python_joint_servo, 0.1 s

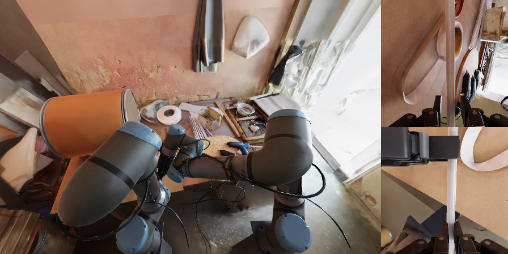R joints -26 -113 -104 -44 121 37, 267 253 119, -37 35 -86, 40 -78 -49, 11. L joints -23 -86 -143 -92 47 51, 346 312 100, 42 -78 -45, 35 -32 88, 28. Camera -104 74 911, 69 0 -72, -1 -100 -1
right.servo_j([-0.450, -1.975, -1.809, -0.760, 2.112, 0.641])
right.gripper.move(0.011)
left.servo_j([-0.404, -1.508, -2.491, -1.601, 0.829, 0.896])
left.gripper.move(0.028)

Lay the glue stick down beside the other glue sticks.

right.gripper.move(0.000)
left.gripper.move(0.000)
